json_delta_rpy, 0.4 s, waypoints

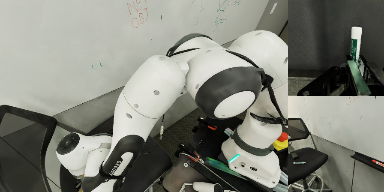R 401 508 -74, -1 -2 -100, 18 98 -2, 16. Camera 93 528 653, 51 -55 -67, -74 -68 0

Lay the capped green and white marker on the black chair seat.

{"arm": {"position": {"x": 9.1, "y": 11.5, "z": -16.7}, "rotation": {"roll": 1.0, "pitch": -1.0, "yaw": -0.5}, "grip": 0.00}}
